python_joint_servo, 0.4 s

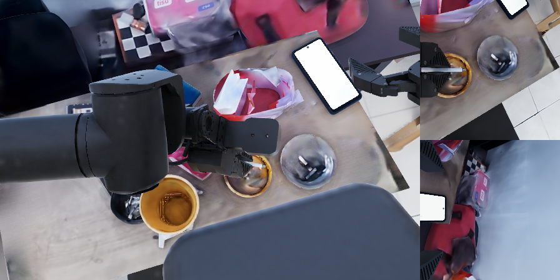R joints 28 -9 -34 -155 -6 68 43, 369 -335 181, 77 24 -59, 27 -96 -4, 108. L joints -79 30 -94 -131 42 64 -30, 240 -66 114, -10 -37 -92, -90 42 -7, 6. Camera 126 32 862, 22 -7 -97, -28 -96 0
right.servo_j([0.494, -0.163, -0.601, -2.702, -0.109, 1.189, 0.748])
right.gripper.move(0.108)
left.servo_j([-1.374, 0.529, -1.638, -2.290, 0.731, 1.116, -0.527])
left.gripper.move(0.006)

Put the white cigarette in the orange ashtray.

left.servo_j([-1.485, 0.331, -1.918, -2.017, 0.482, 0.750, -0.815])
left.gripper.move(0.004)
